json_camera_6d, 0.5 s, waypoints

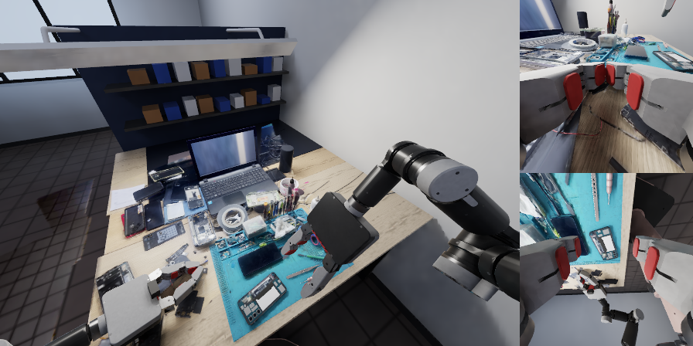R 110 295 534, -42 79 45, 31 59 -75, 106. L -215 345 641, 71 -18 68, 67 48 -56, 12. Base. Camera 691, 0 -78 -62
{"right": {"position": [0.110, 0.295, 0.534], "rotation": [0.853, 0.172, 0.492, 0.313, 0.585, -0.748], "gripper": 0.106}, "left": {"position": [-0.215, 0.345, 0.641], "rotation": [0.226, -0.858, -0.462, 0.672, 0.480, -0.563], "gripper": 0.012}, "base": [0.000, 0.000, 0.000]}

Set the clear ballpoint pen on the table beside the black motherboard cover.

{"right": {"position": [0.110, 0.295, 0.535], "rotation": [0.848, 0.171, 0.502, 0.321, 0.589, -0.742], "gripper": 0.106}, "left": {"position": [-0.214, 0.344, 0.642], "rotation": [0.219, -0.861, -0.460, 0.678, 0.473, -0.562], "gripper": 0.012}, "base": [0.000, 0.000, 0.001]}
